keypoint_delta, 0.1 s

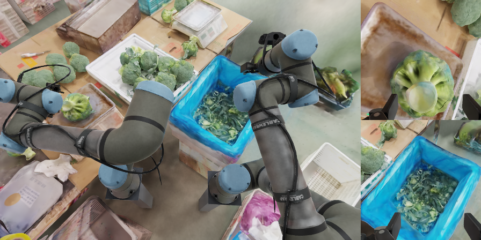R 313 616 559, 3 87 50, 100 -1 -4, 87. L -554 787 523, -1 88 47, 22 -45 86, 87. Camera 1051, 1 88 48, 100 -1 0

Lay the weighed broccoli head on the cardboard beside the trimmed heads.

L506509497501497504499501496
